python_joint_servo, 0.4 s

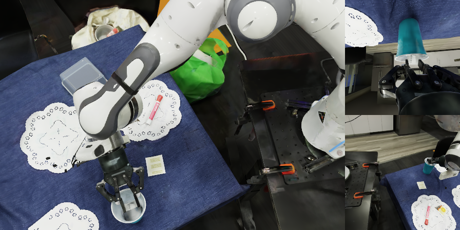R joints -34 62 35 -91 24 119 -128, 604 135 130, -20 81 -54, -98 -21 4, 36. Camera 515 322 1090, -6 -42 -91, -99 15 0
arm.servo_j([-0.598, 1.078, 0.609, -1.595, 0.413, 2.083, -2.233])
arm.gripper.move(0.036)

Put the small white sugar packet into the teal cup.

arm.servo_j([-0.594, 1.107, 0.612, -1.573, 0.410, 2.100, -2.263])
arm.gripper.move(0.051)
